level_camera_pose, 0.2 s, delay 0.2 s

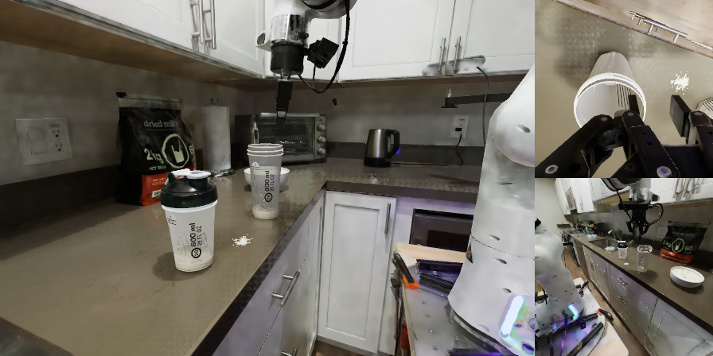R 32 16 627, -9 100 -3, -5 -3 -100, 35. Camera 261, 0 23 97, 100 0 0
R508504407491600497495497400035

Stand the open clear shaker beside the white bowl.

R498512408500600500500500400035
